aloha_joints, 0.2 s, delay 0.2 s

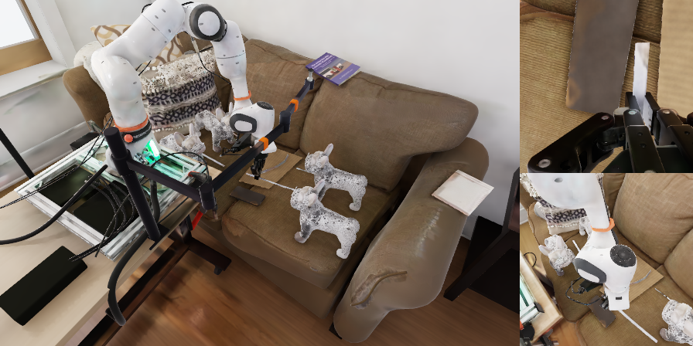R joints -22 56 -17 -122 29 168 17, 296 -349 113, -20 -2 -98, 96 19 -20, 11. Camera -531 -898 1138, 59 38 -71, 55 -84 0
[-0.383, 0.982, -0.292, -2.137, 0.508, 2.924, 0.301, 0.12]

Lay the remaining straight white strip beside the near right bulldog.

[-0.441, 1.090, -0.344, -1.937, 0.502, 2.832, 0.334, 0.00]
